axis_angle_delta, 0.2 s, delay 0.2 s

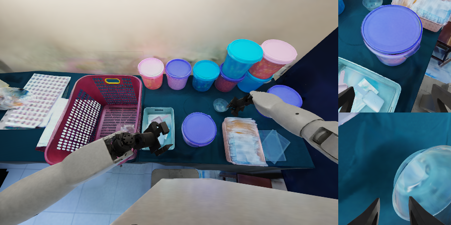R 609 -414 69, 17 28 -95, 51 80 33, 34. L 308 74 342, 30 -68 -67, -91 -41 1, 90. Base. Head 0 63. Camera 160 59 893, 44 0 -90, 0 -100 0

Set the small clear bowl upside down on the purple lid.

right position: 0.8 0.8 -2.0; rotation: 0.26 -0.43 -0.86 0.3; gripper: 3.5
left position: 0.0 0.0 0.0; rotation: 0.86 0.50 -0.08 0.1; gripper: 9.0
base: 0.0 0.0 0.0
